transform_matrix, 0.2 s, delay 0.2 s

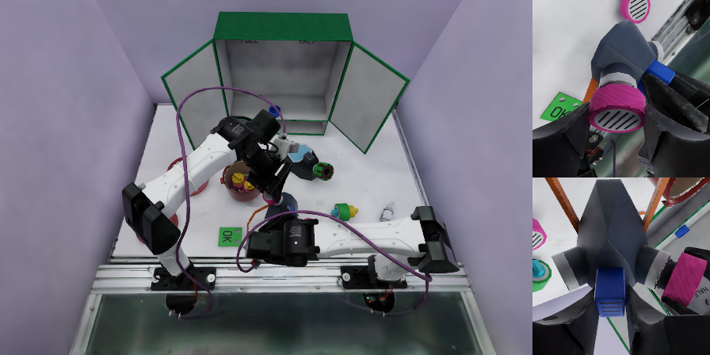R 154 -25 177, 67 9 -74, 54 62 56, 24. L 201 21 210, -10 -49 -87, -64 -64 43, 52. Camera -107 37 850, 49 0 -87, -1 -100 0
right matrix: -0.511 0.542 0.667 0.154 0.776 0.625 0.086 -0.025 -0.370 0.562 -0.740 0.177; gripper: 0.024
left matrix: 0.762 -0.640 -0.100 0.201 -0.598 -0.636 -0.488 0.021 0.249 0.432 -0.867 0.210; gripper: 0.052

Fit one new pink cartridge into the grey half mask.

right matrix: -0.512 0.544 0.665 0.153 0.774 0.628 0.083 -0.026 -0.373 0.557 -0.742 0.176; gripper: 0.000
left matrix: 0.298 -0.948 -0.110 0.201 -0.848 -0.210 -0.486 0.020 0.438 0.238 -0.867 0.207; gripper: 0.011
